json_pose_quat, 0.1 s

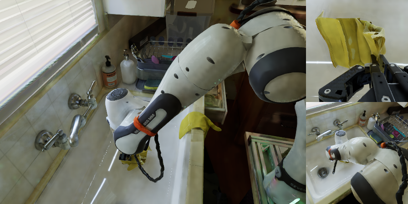R 600 5 112, -4 0 -100, -5 100 0, 10. Camera 391 433 828, 18 -73 -66, -97 -24 0
{"arm": {"position": [0.600, 0.005, 0.112], "rotation": [0.018, 0.025, -1.000, -0.002], "gripper": 0.010}}

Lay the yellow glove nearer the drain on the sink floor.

{"arm": {"position": [0.606, 0.018, 0.093], "rotation": [0.005, 0.012, -1.000, -0.003], "gripper": 0.000}}
